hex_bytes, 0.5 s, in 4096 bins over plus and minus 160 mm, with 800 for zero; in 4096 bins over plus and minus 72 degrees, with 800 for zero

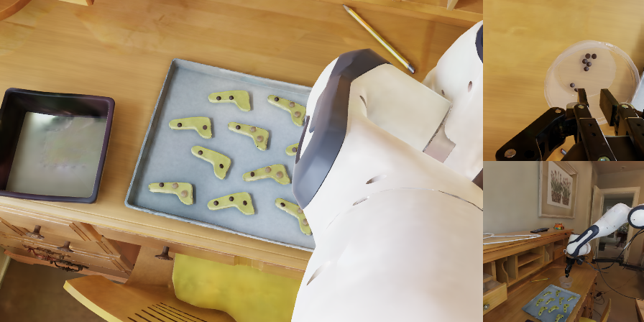R 233 754 310, 3 99 14, -100 1 8, 16. Camera 843, 0 93 36, 100 0 0

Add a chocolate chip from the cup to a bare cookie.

80B8108167FE7FA7FBCC3
